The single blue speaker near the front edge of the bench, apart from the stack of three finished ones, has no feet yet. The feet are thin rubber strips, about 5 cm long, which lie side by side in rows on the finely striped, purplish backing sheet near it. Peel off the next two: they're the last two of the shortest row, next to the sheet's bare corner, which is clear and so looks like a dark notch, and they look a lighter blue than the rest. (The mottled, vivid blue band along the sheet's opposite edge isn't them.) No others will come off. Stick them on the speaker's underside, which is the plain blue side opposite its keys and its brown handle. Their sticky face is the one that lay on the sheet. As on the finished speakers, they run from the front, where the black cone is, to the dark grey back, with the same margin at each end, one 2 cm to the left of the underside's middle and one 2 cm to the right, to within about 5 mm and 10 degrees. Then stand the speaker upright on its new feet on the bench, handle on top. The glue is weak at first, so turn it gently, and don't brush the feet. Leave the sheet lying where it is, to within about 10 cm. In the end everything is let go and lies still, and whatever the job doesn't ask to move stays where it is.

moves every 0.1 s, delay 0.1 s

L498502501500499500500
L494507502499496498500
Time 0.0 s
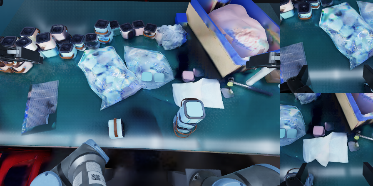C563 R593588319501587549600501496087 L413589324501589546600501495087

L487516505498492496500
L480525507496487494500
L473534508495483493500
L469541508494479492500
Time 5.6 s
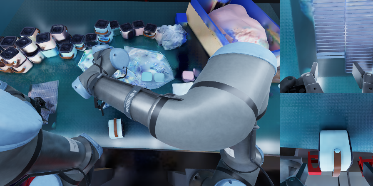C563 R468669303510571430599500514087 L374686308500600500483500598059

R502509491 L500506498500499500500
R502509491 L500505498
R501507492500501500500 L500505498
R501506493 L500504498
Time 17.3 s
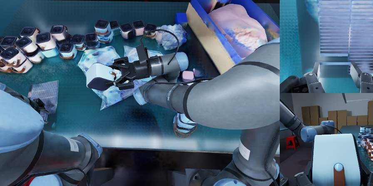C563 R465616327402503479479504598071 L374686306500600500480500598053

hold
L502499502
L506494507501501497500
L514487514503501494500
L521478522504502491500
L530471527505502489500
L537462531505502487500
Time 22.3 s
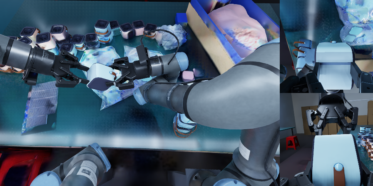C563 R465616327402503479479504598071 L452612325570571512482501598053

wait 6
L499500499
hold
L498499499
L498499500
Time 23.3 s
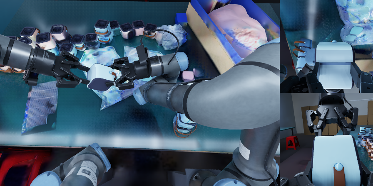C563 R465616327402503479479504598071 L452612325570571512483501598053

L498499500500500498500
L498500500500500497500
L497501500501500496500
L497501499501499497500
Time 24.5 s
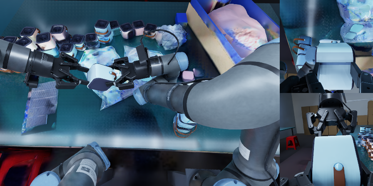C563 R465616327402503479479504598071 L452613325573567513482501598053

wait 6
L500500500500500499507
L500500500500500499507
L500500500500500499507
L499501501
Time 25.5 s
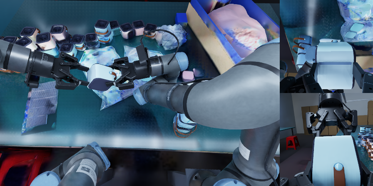C563 R465616327402503479479504598071 L452613325574567513482501598060

hold
hold
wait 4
L496496499
L491492498
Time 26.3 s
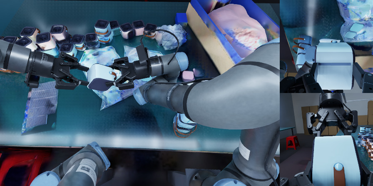C563 R465616327402503479479504598071 L452613325574566513482502598060

L489490498
L494494499
L498498500
hold
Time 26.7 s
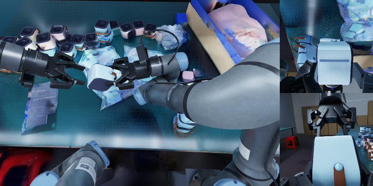C563 R465616327402503479479504598071 L449611324574566513482502598060

hold
L498502501500500501500
L491509502500501503500
L481521503500501506500
L471534504500501508500
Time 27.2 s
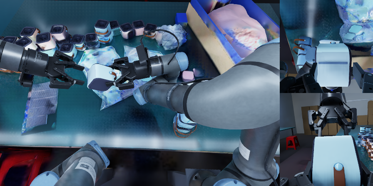C563 R465616327402503479479504598071 L446614325572569512483501598060

L462545505500501510500
L455553504500501512500
L448559502500501514500
L443563499499501516500
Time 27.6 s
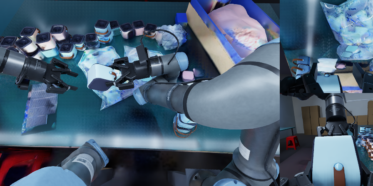C563 R465616327402503479479504598071 L431632327561578512484498599060

L439566496498500517500
L437567492498500518500
L437566487498499518500
L438563483497499519500
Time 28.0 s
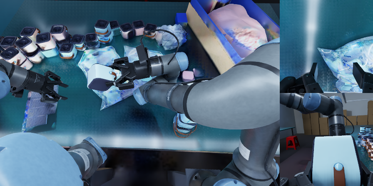C563 R465616327402503479479504598071 L408656325542590510485496599060

L441558479496499518500
L445553476495499518500
L450547474495498516500
L455541473495497516500
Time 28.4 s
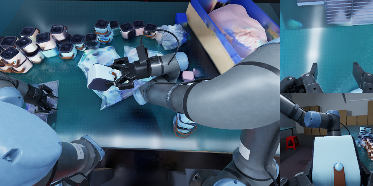C563 R465616327402503479479504598071 L387676317520598506484497599060

L461533474496497514500
L468527476496498512500
L475520479496498509500
L482515484497498507500
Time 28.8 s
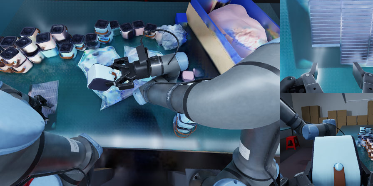C563 R465616327402503479479504598071 L374686309504600502481499598060

L490508489498499504500
L496504495
L499501498
hold
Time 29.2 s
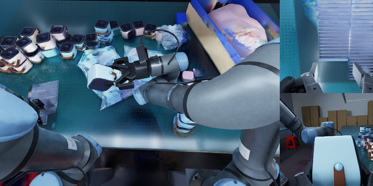C563 R465616327402503479479504598071 L372688306500600500480500598060

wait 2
L500502500
L501503500
L500504499
L500504499
L500504499
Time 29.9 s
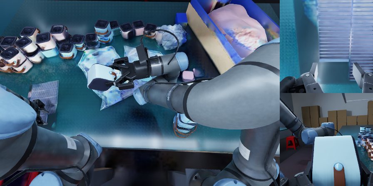C563 R465616327402503479479504598071 L372689306500600500480500598060

L501504500
L501503500
L500503500
L500503500
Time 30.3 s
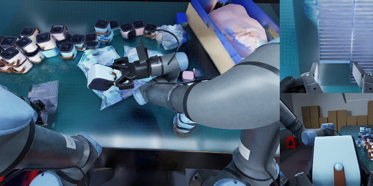C563 R465616327402503479479504598071 L372690306500600500480500598060

L500503500
L500503500
hold
L500502500
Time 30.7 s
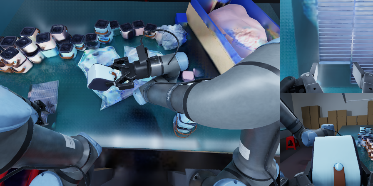C563 R465616327402503479479504598071 L372691306500600500480500598060

L500502500
L500503500
L501503499
L501502499
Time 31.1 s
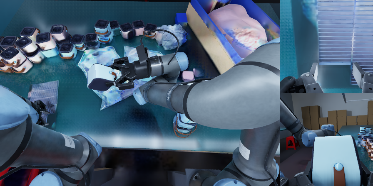C563 R465616327402503479479504598071 L372692306500600500480500598060

hold
hold
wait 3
L500500500500500500493
L500500500500500500493
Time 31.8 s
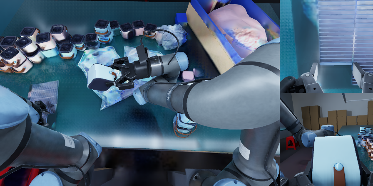C563 R465616327402503479479504598071 L372692305500600500480500598059

L500500500500500500493
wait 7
L500499500
hold
L500499500
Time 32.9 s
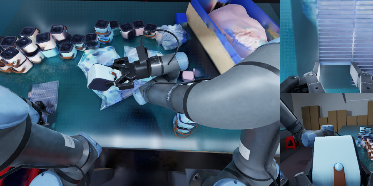C563 R465616327402503479479504598071 L372692305501600500480500598053

L499498501
L499497501
L499497501
L500492500
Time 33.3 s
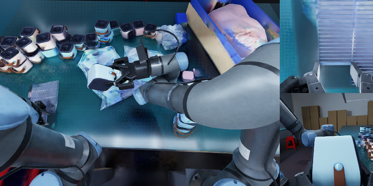C563 R465616327402503479479504598071 L372692305501600500480500598053

L500487500
L499483500
L499486501
L499491501
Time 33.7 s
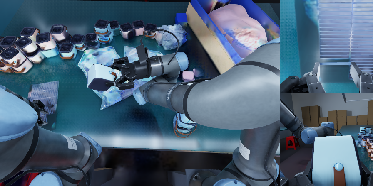C563 R465616327402503479479504598071 L372687305501600500480500598053

L500496501
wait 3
L501499502
L506495506501501498500
L513490513502501495500
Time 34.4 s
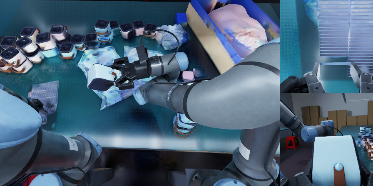C563 R465616327402503479479504598071 L372686306501600500480500598053

L520483520504502492500
L527477525505502490500
L535469528505502488500
L543462530505502486500
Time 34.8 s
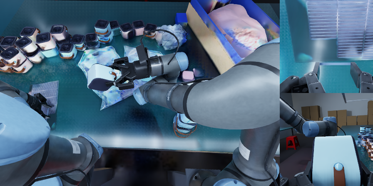C563 R465616327402503479479504598071 L382678314513599505483497598053

L549454530505502484500
L555448528505502483500
L560441525505502482500
L565436522504502481500
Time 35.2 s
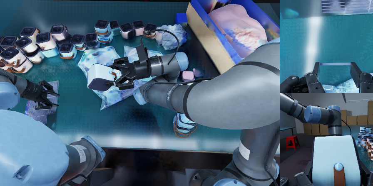C563 R465616327402503479479504598071 L401660324534594510484495599053

L567431517504501481500
L569429512502500481500
L568429507502500482500
L565430503501500483500
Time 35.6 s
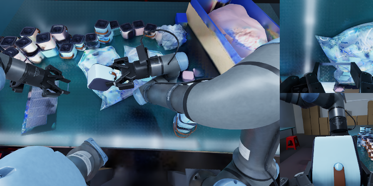C563 R465616327402503479479504598071 L426635329555582512484496599053

L560433498501499484500
L555439495500499486500
L548447493499499487500
L539456493499499490500
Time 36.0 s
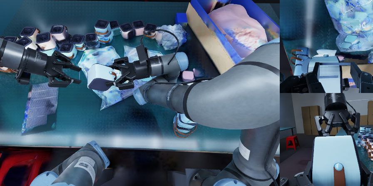C563 R465616327402503479479504598071 L447612327570571513483499598053

L528466494499499492500
L518479496500500496500
L508491499
L502498500
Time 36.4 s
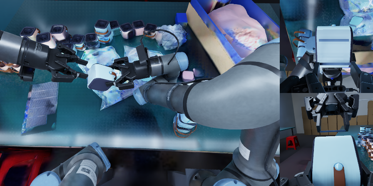C563 R465616327402503479479504598071 L455603325574566513482501598053

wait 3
L501502500
L503503500
L504504501
L504504500
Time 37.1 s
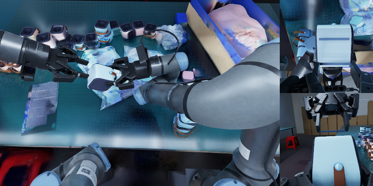C563 R465616327402503479479504598071 L455603325574566513482501598053

L503504500
L503503500
L503503500
L503503500
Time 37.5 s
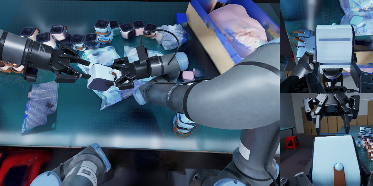C563 R465616327402503479479504598071 L456604326574566513482501598053

L502503500
L502502500
L502502500
L503503500
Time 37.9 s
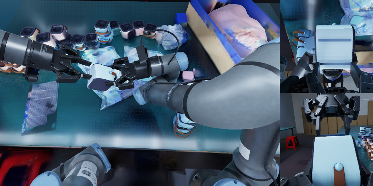C563 R465616327402503479479504598071 L457605326574566513482501598053

L502502500
L502502500
L502502500
L503503500
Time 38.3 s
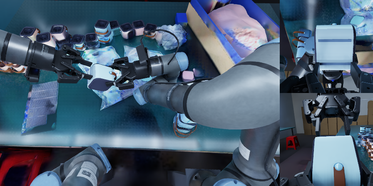C563 R465616327402503479479504598071 L457605326574566513482501598053

L502502500
L502502500
L502502500
L501502500
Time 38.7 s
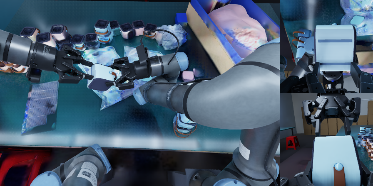C563 R465616327402503479479504598071 L458606326574566513482501598053

hold
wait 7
L501500500500499500507
L501500500500499500507
L500499500500499500507
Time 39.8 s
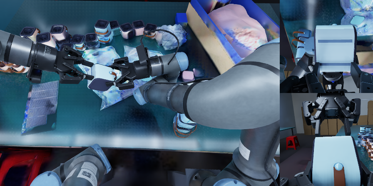C563 R465616327402503479479504598071 L458607326574566513481501598060

hold
hold
hold
hold
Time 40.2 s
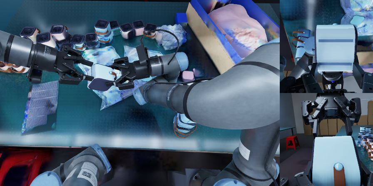C563 R465616327402503479479504598071 L458606326574566513481501598060

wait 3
L496496499
L491492498
L490491498
L490492498
L490491498
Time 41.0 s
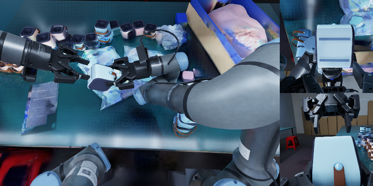C563 R465616327402503479479504598071 L455603325574566513481501598060

L488489497
L488489497
L488490497
L488490498
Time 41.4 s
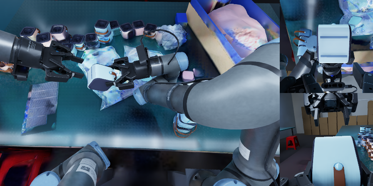C563 R465616327402503479479504598071 L451600324574566513481501598060

L488490498
L490491498
L494495499
L498499500
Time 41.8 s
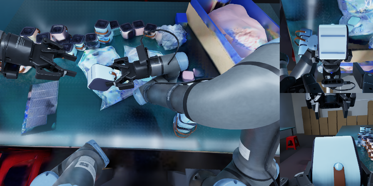C563 R465616327402503479479504598071 L447596324574566514481501598060

hold
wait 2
R499500500500500499490
R496501501497500498490
R493502503494500496490
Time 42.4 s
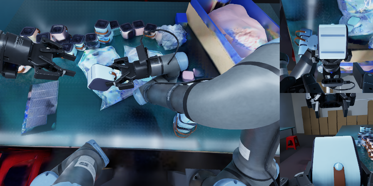C563 R464616327402504479479505598071 L447596324574566513481501598060

R489503505490501494490
R486506507488502492490
R483507507485502490490
R482511508482503488490
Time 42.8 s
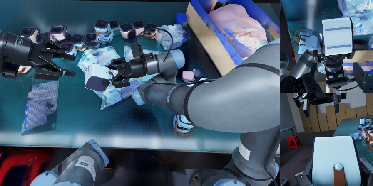C563 R460618330403510480482521596071 L447596324574566513481501598060

R480513507480503486490
R479516506479504485490
R479519504478504483490
R480523501477505481490
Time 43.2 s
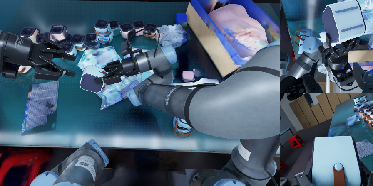C563 R452624332405523480493548587071 L447596324574566513481501598060

R482526498476505479490
R484529494476505478490
R487531490476505477490
R491532486477505475490
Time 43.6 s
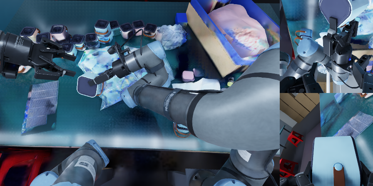C563 R447635330412542476515572568071 L447596324574566513481501598060

R496533482478505474490
R501532479479506474490
R506532476480506474490
R510529474481505473490
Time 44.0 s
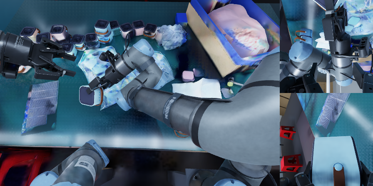C563 R446648323427560467544578544071 L447596324574566513481501598060

R514527471483504473490
R517523470484504474490
R520520470486504475490
R523516471488504476490
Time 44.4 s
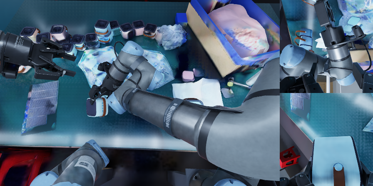C563 R452658312448573456571566525071 L447596324574566513481501598060

R523512472490503478490
R523509475491503480490
R522507477492502482490
R520504481494502484490
